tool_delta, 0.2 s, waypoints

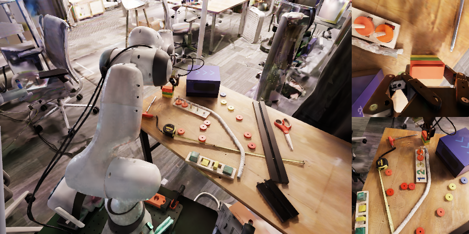R -57 729 1030, 0 100 0, -97 0 26, 64. Camera 781, -1 68 73, 100 1 0

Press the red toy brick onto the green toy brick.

R500500500500500500460
